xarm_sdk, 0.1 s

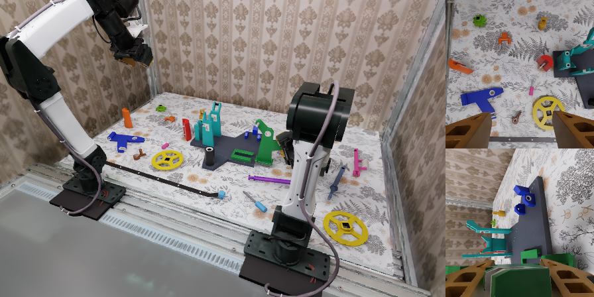R 339 -208 102, 67 67 -31, -3 -40 -92, 36. L 283 272 331, 54 0 -84, 2 -100 1, 51. Camera -405 -304 598, 76 31 -58, 38 -92 0
right.set_servo_cartesian([338.8, -208.2, 102.1, -108.8, -14.1, -40.1])
right.set_gripper_position(331)
left.set_servo_cartesian([283.4, 272.0, 330.9, 179.3, -32.5, 1.5])
left.set_gripper_position(465)

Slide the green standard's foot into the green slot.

right.set_servo_cartesian([338.7, -203.4, 105.6, -108.1, -16.2, -40.8])
right.set_gripper_position(0)
left.set_servo_cartesian([283.1, 272.2, 330.6, 179.3, -32.4, 1.5])
left.set_gripper_position(452)
